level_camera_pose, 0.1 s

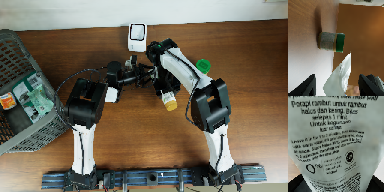R 78 809 304, 10 95 -30, 95 0 32, 55. L 25 821 418, 95 11 30, 9 -99 10, 50. Camera 906, -2 94 35, 100 2 0
R520702326510595470595500532055 L506705355595511530509401510050

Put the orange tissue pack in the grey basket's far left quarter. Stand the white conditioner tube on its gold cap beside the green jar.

R520702326510595470595500531015 L507705354595511530508401511049
